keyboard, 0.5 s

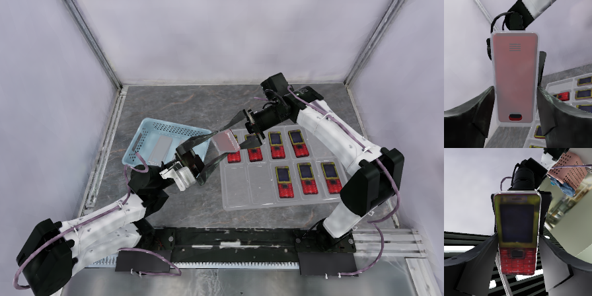R 7 528 332, -89 33 -30, 44 55 -71, 55. L -24 524 308, 86 -43 27, 49 57 -66, 60. Camera 857, -2 87 50, 100 3 0

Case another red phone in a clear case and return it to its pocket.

R> d8 r1 w6 i1 e1 l1 x16 L> a6 s5 x15
